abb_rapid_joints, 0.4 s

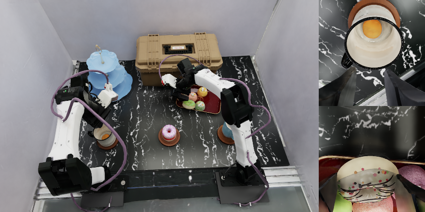R joints 27 129 104 -45 -18 -55, 441 -68 46, 17 42 -89, 98 -13 13, 60. L joints 7 75 72 -76 14 50, 225 312 185, 23 -21 -95, -70 -71 -1, 32. Camera -163 50 934, 52 0 -86, -4 -100 -2
T_ROB_R: MoveAbsJ [26.9,129.0,103.8,-44.8,-17.7,-54.7], vmax, fine, tool0;
T_ROB_R: g_MoveTo 60.4;
T_ROB_L: MoveAbsJ [6.5,74.6,72.0,-75.9,14.2,49.6], vmax, fine, tool0;
T_ROB_L: g_MoveTo 32.1;

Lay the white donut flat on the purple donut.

T_ROB_R: MoveAbsJ [27.2,127.3,108.4,-51.1,-17.6,-54.4], vmax, fine, tool0;
T_ROB_R: g_MoveTo 45.8;
T_ROB_L: g_MoveTo 30.8;
